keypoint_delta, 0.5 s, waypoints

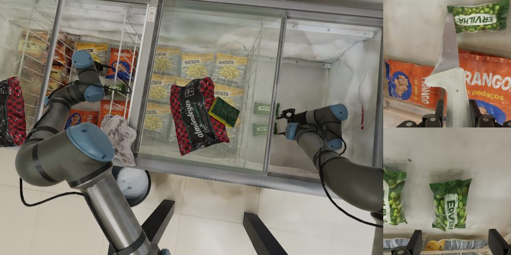R 386 1233 125, -56 82 -12, 9 -9 -99, 79. L -551 1112 274, -25 94 -22, 97 24 -4, 32. Camera 1343, -6 99 10, 100 6 0

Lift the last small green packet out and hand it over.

R500500500 L507499501474492502535509500
